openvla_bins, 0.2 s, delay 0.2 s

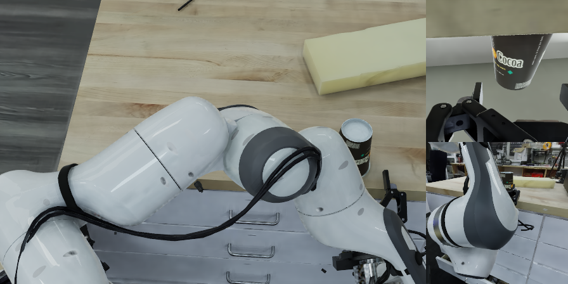R 284 58 1298, -8 -95 29, -100 7 -4, 88. Camera 1298, 0 -62 -79

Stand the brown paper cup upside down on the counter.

128 128 128 128 128 128 254
